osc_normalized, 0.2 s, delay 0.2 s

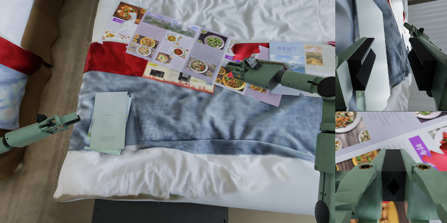R 695 -243 21, 51 57 -65, 74 -67 0, 0. L 458 300 53, 49 -85 -20, -4 -25 97, 34. Camera 302 -70 734, 27 7 -96, 7 -100 -6

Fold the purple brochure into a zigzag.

[0.003, 0.001, 0.007, 0.005, -0.006, -0.001, 1.00, 0.000, 0.000, 0.000, 0.000, 0.000, 0.000, 0.09]
